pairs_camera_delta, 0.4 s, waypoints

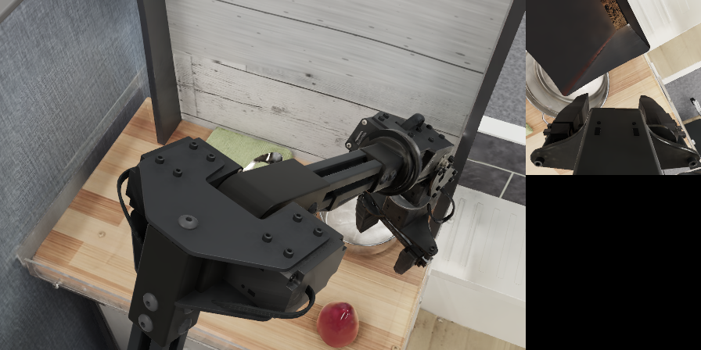R 125 66 661, -4 56 83, 58 69 -43, 48. Camera 625, 0 -59 -80

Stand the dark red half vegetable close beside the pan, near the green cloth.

position x=-51 y=+53 z=-50 rotation rx=-2.9 ry=-5.0 rz=-10.7 grip=+3
